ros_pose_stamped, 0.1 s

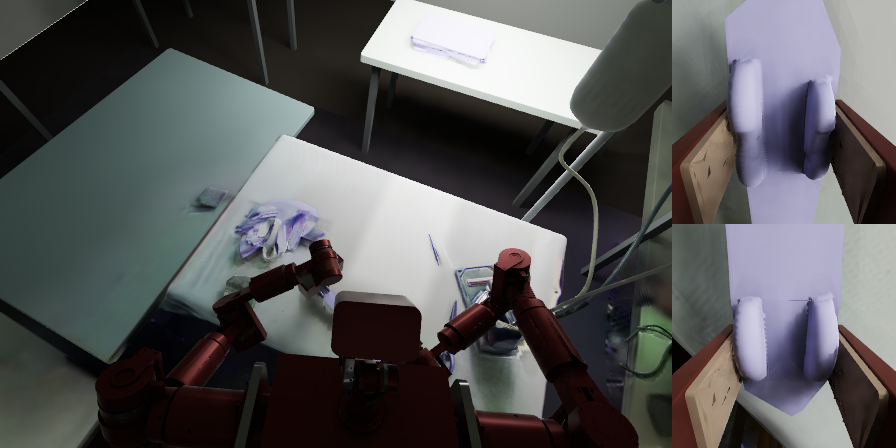R 165 -116 40, 0 1 -100, 59 -81 -1, 35. L 391 101 37, -1 1 -100, 74 -67 -1, 37. Camera -9 51 1142, 50 2 -87, 7 -100 2
right_pose: {position: {x: 0.1653, y: -0.1160, z: 0.0396}, orientation: {x: -0.950, y: -0.311, z: 0.001, w: 0.005}}
right_gripper: {position: 0.0351}
left_pose: {position: {x: 0.3910, y: 0.1009, z: 0.0370}, orientation: {x: -0.915, y: -0.404, z: 0.001, w: 0.003}}
left_gripper: {position: 0.0368}

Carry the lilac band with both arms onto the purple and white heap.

right_pose: {position: {x: 0.1958, y: -0.0935, z: 0.0687}, orientation: {x: -0.949, y: -0.315, z: -0.021, w: 0.016}}
right_gripper: {position: 0.0000}
left_pose: {position: {x: 0.4162, y: 0.1231, z: 0.0666}, orientation: {x: -0.913, y: -0.408, z: -0.011, w: -0.003}}
left_gripper: {position: 0.0000}
